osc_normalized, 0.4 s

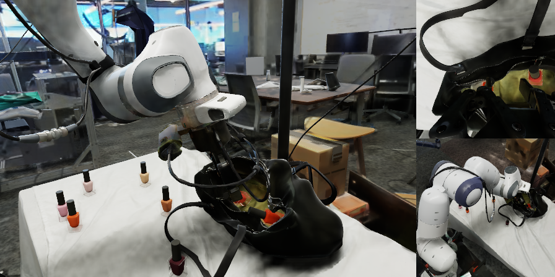R 657 -38 123, 28 -18 -94, 43 90 -5, 50. Camera 319 -477 421, 51 80 -31, 84 -55 -4

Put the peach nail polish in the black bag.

[-0.166, 0.220, 0.049, 0.006, 0.279, 0.314, -0.17]
